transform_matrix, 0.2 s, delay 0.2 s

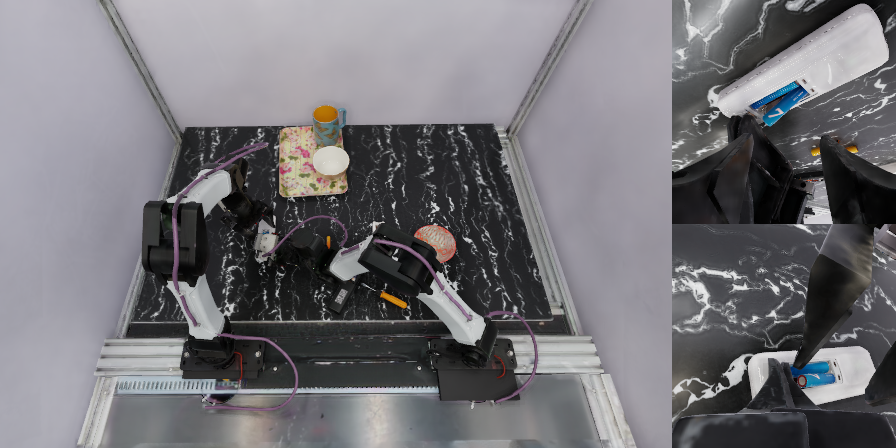R 284 233 40, 32 92 -21, 89 -21 41, 0. L 324 232 60, 3 -12 -99, 83 -56 10, 53. Camera -176 14 958, 50 1 -86, 0 -100 -1
right matrix: -0.338 0.886 0.318 0.284 0.318 -0.210 0.925 0.233 0.886 0.414 -0.210 0.040; gripper: 0.000
left matrix: 0.563 0.826 0.031 0.324 0.822 -0.556 -0.124 0.232 -0.085 0.095 -0.992 0.060; gripper: 0.053

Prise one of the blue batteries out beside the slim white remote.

right matrix: -0.303 0.899 0.315 0.282 0.389 -0.185 0.902 0.223 0.870 0.396 -0.294 0.012
left matrix: 1.000 0.008 0.019 0.318 0.010 -0.991 -0.134 0.229 0.018 0.134 -0.991 0.065; gripper: 0.019
